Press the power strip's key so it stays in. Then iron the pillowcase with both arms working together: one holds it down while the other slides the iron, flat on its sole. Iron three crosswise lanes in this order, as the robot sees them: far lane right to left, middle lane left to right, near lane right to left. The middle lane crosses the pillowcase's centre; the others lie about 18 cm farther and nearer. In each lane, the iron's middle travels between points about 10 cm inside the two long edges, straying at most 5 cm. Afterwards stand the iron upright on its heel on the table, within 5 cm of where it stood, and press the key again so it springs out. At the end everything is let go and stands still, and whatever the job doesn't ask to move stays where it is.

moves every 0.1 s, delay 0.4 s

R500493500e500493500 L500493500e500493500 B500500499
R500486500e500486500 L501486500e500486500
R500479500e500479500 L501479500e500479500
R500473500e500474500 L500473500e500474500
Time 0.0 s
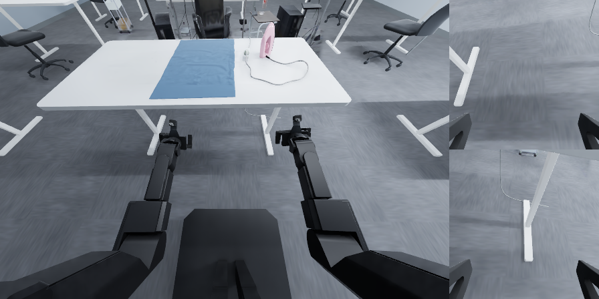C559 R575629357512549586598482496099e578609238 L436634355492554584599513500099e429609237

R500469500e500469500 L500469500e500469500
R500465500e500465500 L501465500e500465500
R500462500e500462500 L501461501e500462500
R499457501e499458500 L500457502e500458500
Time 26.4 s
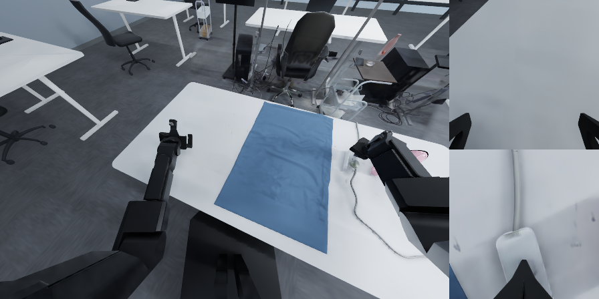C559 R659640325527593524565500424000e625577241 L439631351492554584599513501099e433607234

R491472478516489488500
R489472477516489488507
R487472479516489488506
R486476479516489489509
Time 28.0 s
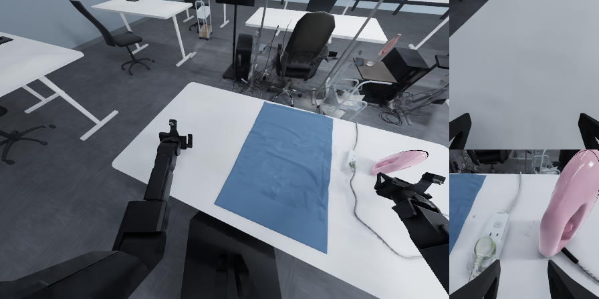C559 R660623292540536584591496458051e620571186 L439631351492554584599513501099e433607234

R512490498503497495506
R512489499503498494500
R511488500503497494500
R510489500503497495500
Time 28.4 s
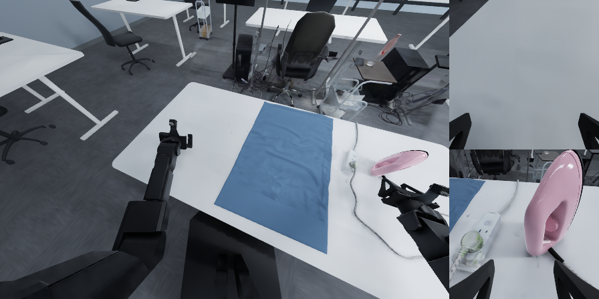C559 R664624287539529588592494461061e620570184 L440631351492554584599513501099e433607234

R510489501502498495500
R508489504501498496500
R505488506501498497500
R504488507501498497500
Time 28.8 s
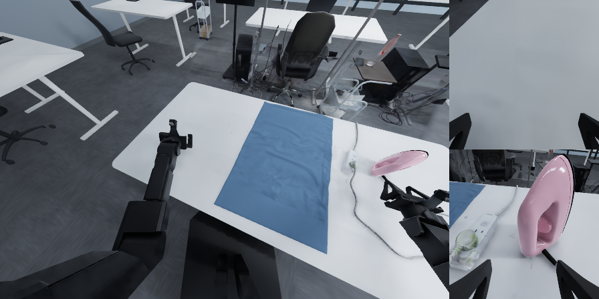C559 R666624285538524589592491463061e621569184 L440631351492554584599513501099e433607234

R503488507501498497500
R504488507501498498500
R503489506
R501493503
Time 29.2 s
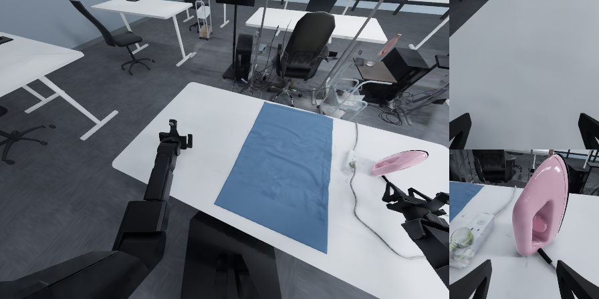C559 R667625284538523589592491463061e621568184 L440631351492554584599513501099e433607234

R499497501
hold
R499498501
R499498501
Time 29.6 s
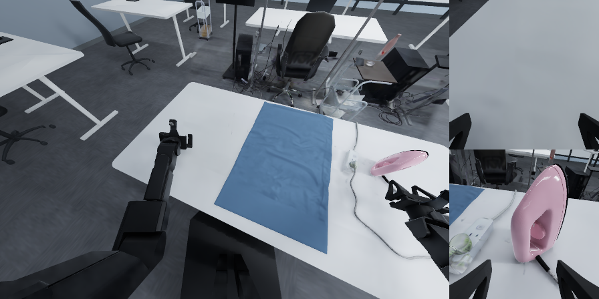C559 R668622285537522590593489464061e622568185 L440631351492554584599513501099e433607234

R499498501
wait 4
R501502503
R501504507
R503511514500502500500
R505516521
R505520524499502500500
R507521522
R508517520
R509513518
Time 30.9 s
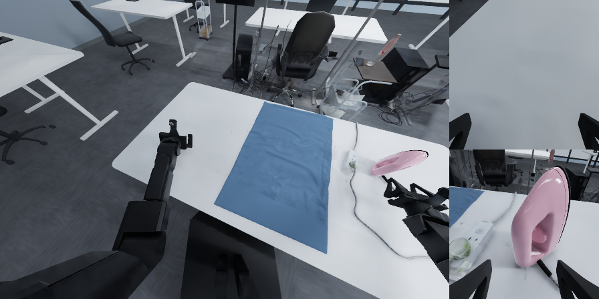C559 R668624290538521590593490463061e622570189 L440631351492554584599513501099e433607234

R510510516499501499494
R509509515499501499494
R506508510
R505506508498500500490
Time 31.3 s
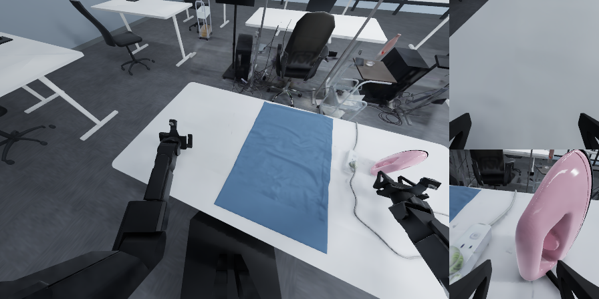C559 R671629299539521590592490462061e623575198 L440631351492554584599513501099e433607234

R505506507498500500490
R505505508499500499495
R505505508
R503505504
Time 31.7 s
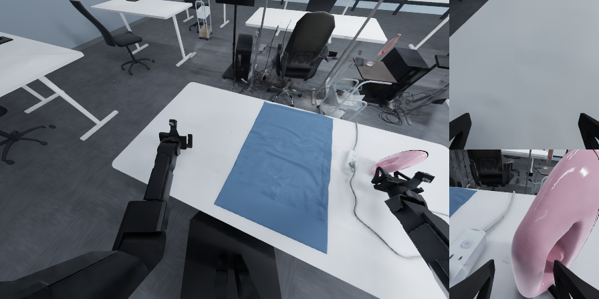C559 R673630303540521589592490462051e624576204 L440631351492554584599513501099e433607234

R503504505499500500496
R504504506
R504504506
R502503503
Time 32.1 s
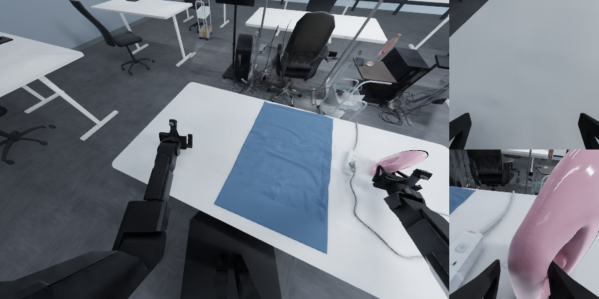C559 R675631305540521589592490461045e625577207 L440631351492554584599513501099e433607234

R500504501
R500504500498500499460
R500504500498500499460
R499503501499500499467
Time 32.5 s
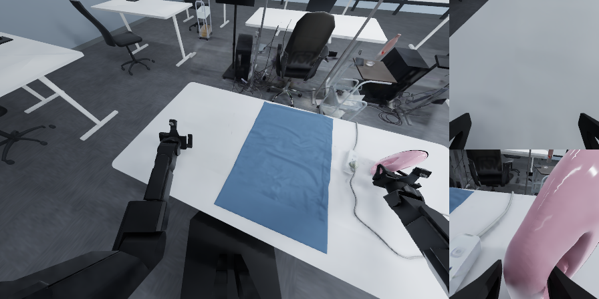C559 R676631307540521589592490461041e625577208 L440631351492554584599513501099e433607234

R499503501499500500467
R499503500499500500467
R500503499
R499502499
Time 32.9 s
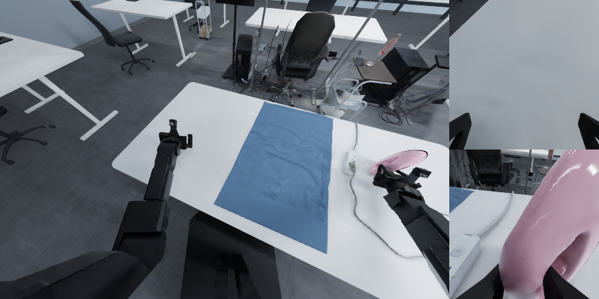C559 R675631307540521589592489462034e625577209 L440631351492554584599513501099e433607234

R500503499
R500502499
R500502498
R500502498
R499502498
hold
R499496498 L503499497500501500500
R499491498500500502490 L507499493499503500500
R497479495500500504490 L516500483498507500492
R497466492501501504490 L524498476498510500492
R492461494502501505490 L527497472498511500487
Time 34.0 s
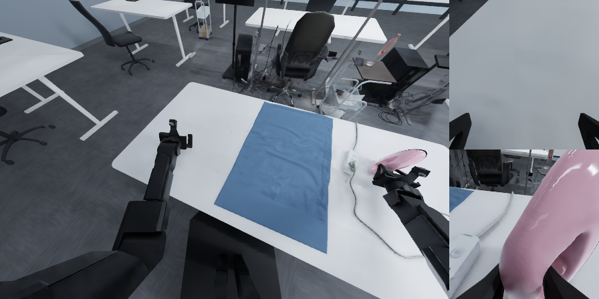C559 R676631308540521589592489462034e625576208 L440631351492554584599513501099e433607233

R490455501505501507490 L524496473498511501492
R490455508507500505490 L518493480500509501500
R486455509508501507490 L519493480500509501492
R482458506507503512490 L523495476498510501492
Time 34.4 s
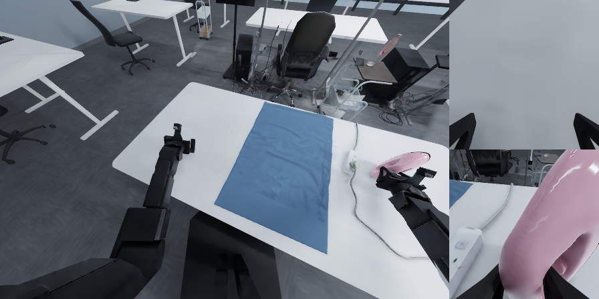C559 R674630301541532586591493459034e625574202 L449633343502558582599512489087e432608228

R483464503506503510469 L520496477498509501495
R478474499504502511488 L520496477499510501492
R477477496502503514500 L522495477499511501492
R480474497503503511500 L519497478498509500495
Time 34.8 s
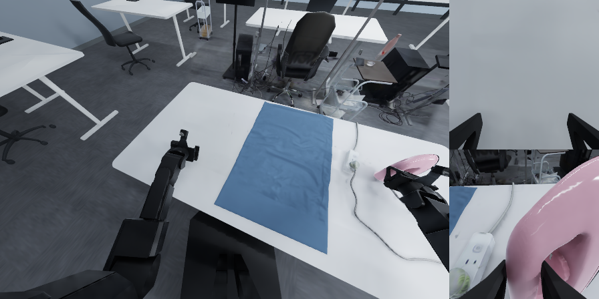C559 R671619301540536584589505455012e624572195 L458633334512560579596512476073e431607221

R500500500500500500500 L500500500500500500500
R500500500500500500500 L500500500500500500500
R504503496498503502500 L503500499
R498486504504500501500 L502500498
